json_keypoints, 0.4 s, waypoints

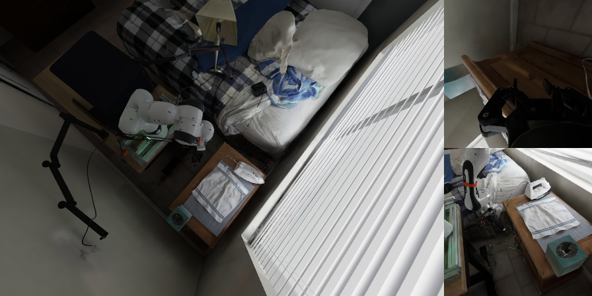R 322 5 203, 35 -64 -68, -6 71 -70, 64. Camera 616 -35 1624, -15 18 -97, 78 62 0
{"arm": {"points": [279.6, 82.2, 284.7, 324.8, -24.4, 232.3, 319.5, 35.0, 173.6]}}

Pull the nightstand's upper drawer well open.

{"arm": {"points": [281.3, 53.2, 218.9, 340.6, -50.4, 175.4, 340.9, 8.6, 115.9]}}
